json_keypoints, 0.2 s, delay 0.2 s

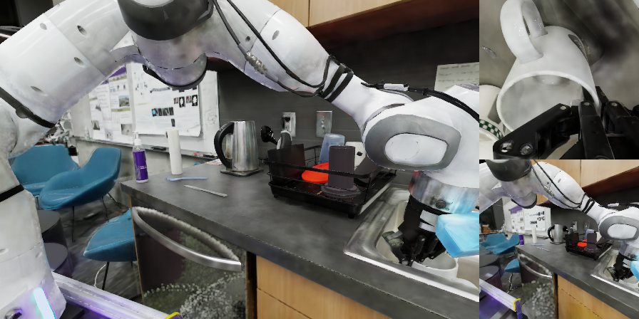R 323 -645 86, 24 11 -97, -41 91 0, 8. Camera -178 -491 394, 91 36 -19, 36 -93 -3
{"arm": {"points": [294.8, -658.2, 201.6, 329.1, -657.8, 85.7, 317.5, -632.3, 85.8]}}

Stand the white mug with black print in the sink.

{"arm": {"points": [295.1, -658.1, 201.6, 328.4, -655.8, 85.7, 318.7, -634.1, 85.8]}}
